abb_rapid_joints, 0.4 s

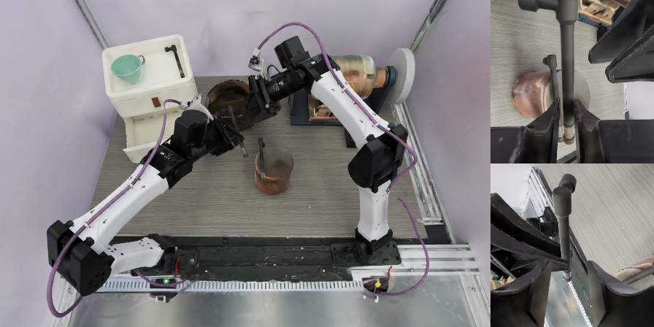R joints 28 115 121 -60 -50 16, 328 28 274, -4 85 -52, 47 -45 -76, 38. L joints -36 67 57 -17 -1 -50, 285 61 246, 72 -53 -45, -10 -72 69, 11. Camera -175 30 909, 49 2 -87, -4 -100 -4
T_ROB_R: MoveAbsJ [28.4,115.4,121.0,-60.1,-50.0,16.4], vmax, fine, tool0;
T_ROB_R: g_MoveTo 38.3;
T_ROB_L: MoveAbsJ [-36.4,66.9,57.2,-17.3,-0.7,-50.1], vmax, fine, tool0;
T_ROB_L: g_MoveTo 11.2;

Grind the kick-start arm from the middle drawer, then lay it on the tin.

T_ROB_R: MoveAbsJ [30.6,113.8,115.9,-51.8,-49.5,20.0], vmax, fine, tool0;
T_ROB_R: g_MoveTo 38.4;
T_ROB_L: g_MoveTo 0.0;
